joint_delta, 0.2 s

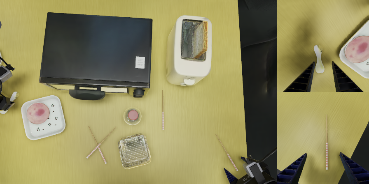R joints -23 -100 96 -116 83 20 57, 154 -391 41, 44 28 -86, 51 -86 -1, 79. L joints -53 69 -67 -57 97 59 126, 393 457 50, 6 -7 -100, -57 -82 2, 43. Camera 300 3 872, 15 -4 -99, 0 -100 4

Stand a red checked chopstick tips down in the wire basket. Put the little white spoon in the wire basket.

R503505502513522500522501 L500489499519498497498501
